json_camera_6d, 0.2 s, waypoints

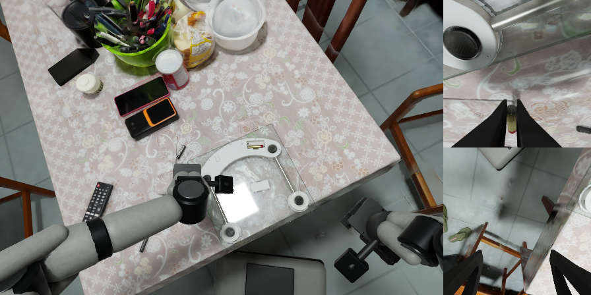R 300 176 623, 11 31 94, -69 -66 30, 66. L -94 114 784, -15 30 94, 3 95 -30, 9. Camera 809, -11 -31 -95
{"right": {"position": [0.300, 0.176, 0.623], "rotation": [-0.712, 0.687, -0.143, -0.694, -0.657, 0.296], "gripper": 0.066}, "left": {"position": [-0.094, 0.114, 0.784], "rotation": [0.989, 0.020, 0.149, 0.025, 0.954, -0.298], "gripper": 0.009}}

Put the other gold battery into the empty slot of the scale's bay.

{"right": {"position": [0.300, 0.176, 0.623], "rotation": [-0.713, 0.687, -0.142, -0.693, -0.658, 0.296], "gripper": 0.066}, "left": {"position": [-0.080, 0.100, 0.758], "rotation": [0.988, 0.019, 0.150, 0.029, 0.949, -0.313], "gripper": 0.003}}
